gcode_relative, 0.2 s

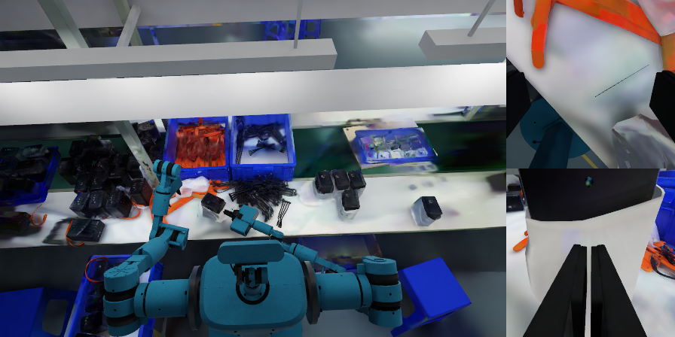R 477 129 137, 50 85 -17, 86 -51 0, 2. L 536 394 197, 2 3 -100, 83 -56 0, 72. Camera -167 -8 1470, 56 -1 -83, -4 -100 -2

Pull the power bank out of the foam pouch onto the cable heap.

T1 G91 G1 X0.8 Y8.9 Z-1.6 A0.2 B-0.4 C0.4 S0.0
T2 G91 G1 X2.0 Y-0.6 Z0.9 A0.0 B0.2 C0.5 S72.0
